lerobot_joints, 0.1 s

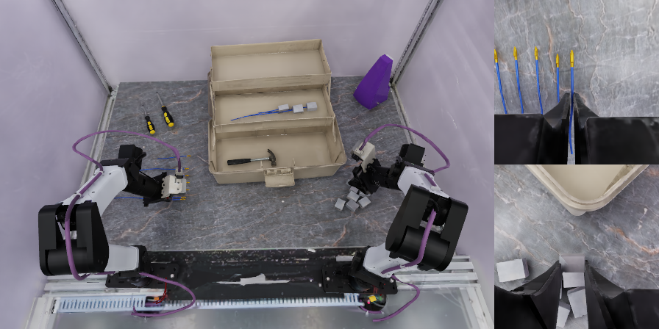R joints -24 85 42 -28 -47 -69, 295 -320 62, 50 59 -64, 79 -61 6, 24. L joints 5 78 41 -48 35 92, 225 253 53, 12 -57 -81, -99 -5 -11, 2. Camera -166 -18 943, 50 3 -86, 2 -100 -2
{"right_j1.pos": -24.0, "right_j2.pos": 84.8, "right_j3.pos": 42.3, "right_j4.pos": -27.8, "right_j5.pos": -47.2, "right_j6.pos": -68.7, "right_grip.pos": 27, "left_j1.pos": 4.7, "left_j2.pos": 77.7, "left_j3.pos": 40.7, "left_j4.pos": -47.6, "left_j5.pos": 34.8, "left_j6.pos": 91.9, "left_grip.pos": 2}

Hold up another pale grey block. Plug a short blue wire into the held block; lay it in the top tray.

{"right_j1.pos": -24.0, "right_j2.pos": 82.3, "right_j3.pos": 43.2, "right_j4.pos": -29.8, "right_j5.pos": -46.9, "right_j6.pos": -68.7, "right_grip.pos": 0, "left_j1.pos": 4.8, "left_j2.pos": 76.5, "left_j3.pos": 41.6, "left_j4.pos": -50.2, "left_j5.pos": 35.0, "left_j6.pos": 92.6, "left_grip.pos": 0}
